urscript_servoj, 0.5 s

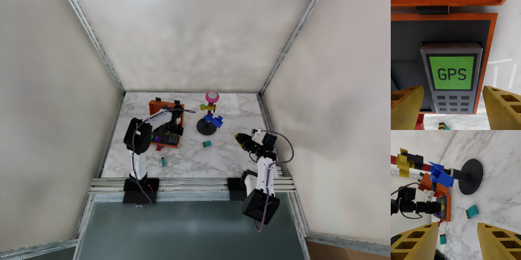R joints -23 45 27 -32 -58 26, 234 -254 167, 67 62 -41, -6 -50 -86, 45. L joints -27 114 83 -60 -1 -18, 323 132 48, -1 1 -100, -18 -98 0, 67. Camera -172 13 969, 50 -2 -87, -1 -100 2
servoj([-0.4074, 0.7774, 0.4670, -0.5504, -1.0117, 0.4548]) # right
rq_move(133) # right
servoj([-0.4754, 1.9914, 1.4545, -1.0403, -0.0121, -0.3106]) # left
rq_move(71) # left

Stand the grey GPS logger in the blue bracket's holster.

rq_move(130) # right
servoj([-0.4764, 1.9942, 1.4172, -0.9842, -0.0162, -0.3195]) # left
rq_move(68) # left
